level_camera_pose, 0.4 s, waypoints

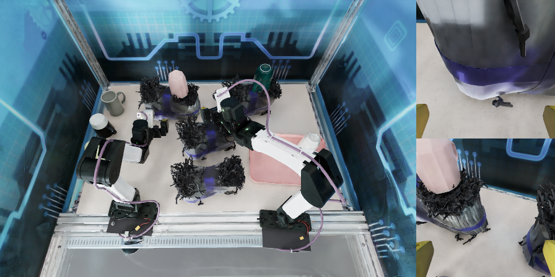R 31 718 571, -36 40 85, 92 0 39, 92. L -251 878 606, 7 39 92, 100 -6 -5, 93. Camera 963, 0 86 50, 100 0 0
R508679393464540585592500539092 L437720401507539592600494495093

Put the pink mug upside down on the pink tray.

R483673404449528581584494555093 L437719401
